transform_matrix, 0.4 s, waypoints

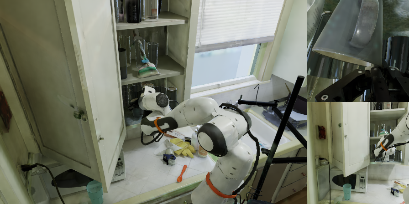R 613 -262 466, 79 -38 -49, 33 93 -18, 7. Camera -36 652 1154, 41 -75 -52, -88 -48 0
matrix: -0.521 0.330 0.787 0.613 0.018 0.926 -0.376 -0.262 -0.853 -0.182 -0.488 0.466; gripper: 0.007

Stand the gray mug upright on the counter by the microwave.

matrix: -0.525 0.331 0.784 0.598 0.019 0.926 -0.378 -0.249 -0.851 -0.183 -0.492 0.484; gripper: 0.000
